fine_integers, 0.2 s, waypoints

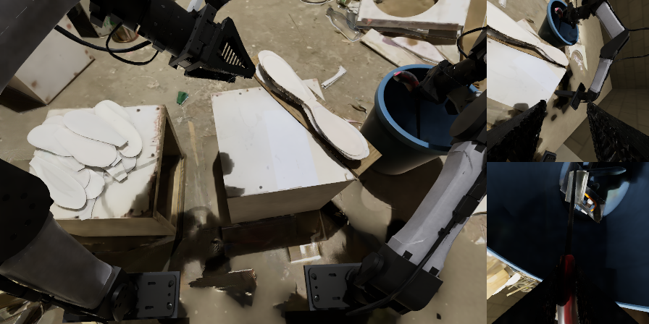R 492 -526 -32, 36 6 -93, -73 64 -24, 22. L 318 0 250, -14 -79 -60, -52 -46 72, 60. Camera 43 7 545, 39 -3 -92, -4 -100 2
49178,-52601,-3153,-11939,25080,-1431,2243,31779,-4,24986,21153,-6727,1511,5978

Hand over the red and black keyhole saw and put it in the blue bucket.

47648,-52020,-6235,-11944,25252,-370,0,31777,-4,24986,21157,-6741,1535,5966
